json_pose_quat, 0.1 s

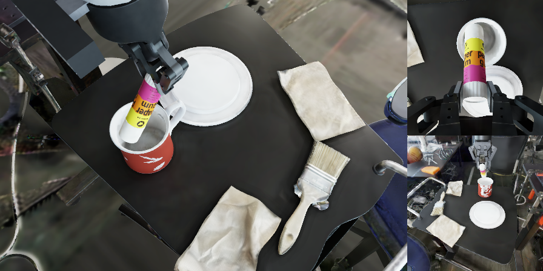R 477 -38 210, 0 12 -99, -99 10 2, 28. Camera 691 -188 541, -30 34 -89, 75 66 0
{"arm": {"position": [0.477, -0.038, 0.210], "rotation": [0.039, -0.668, 0.741, 0.047], "gripper": 0.028}}

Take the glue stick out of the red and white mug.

{"arm": {"position": [0.487, -0.025, 0.227], "rotation": [-0.062, -0.667, 0.741, -0.050], "gripper": 0.000}}
